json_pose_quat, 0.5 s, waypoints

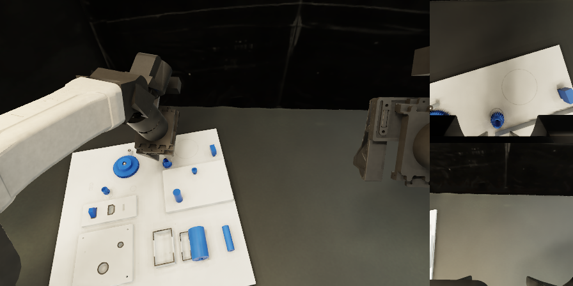R 336 -250 218, 73 -1 -68, -1 -100 0, 73. L 446 127 55, 36 -4 -93, -8 -100 1, 28. Camera 131 -18 539, 59 5 -80, 3 -100 -3
{"right": {"position": [0.336, -0.250, 0.218], "rotation": [0.003, 0.917, -0.004, 0.400], "gripper": 0.073}, "left": {"position": [0.446, 0.127, 0.055], "rotation": [0.013, 0.982, -0.037, 0.183], "gripper": 0.028}}

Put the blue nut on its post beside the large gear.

{"right": {"position": [0.336, -0.250, 0.217], "rotation": [0.003, 0.917, -0.004, 0.399]}, "left": {"position": [0.455, 0.128, 0.033], "rotation": [0.007, 0.982, -0.030, 0.186]}}
